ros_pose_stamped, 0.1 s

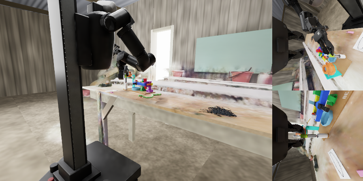R 454 139 154, 72 48 -50, -55 84 1, 19. L 430 99 314, -1 -83 -57, 97 13 -20, 34. Camera -577 -840 258, 76 62 -18, 63 -77 0
right_pose: {position: {x: 0.4537, y: 0.1392, z: 0.1539}, orientation: {x: -0.245, y: 0.831, z: 0.146, w: 0.478}}
right_gripper: {position: 0.0187}
left_pose: {position: {x: 0.4302, y: 0.0991, z: 0.3141}, orientation: {x: 0.545, y: 0.696, z: -0.369, w: 0.285}}
left_gripper: {position: 0.0343}

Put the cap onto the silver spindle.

right_pose: {position: {x: 0.4538, y: 0.1391, z: 0.1496}, orientation: {x: -0.244, y: 0.831, z: 0.145, w: 0.478}}
right_gripper: {position: 0.0049}
left_pose: {position: {x: 0.4301, y: 0.0990, z: 0.3142}, orientation: {x: 0.545, y: 0.697, z: -0.369, w: 0.285}}
left_gripper: {position: 0.0348}
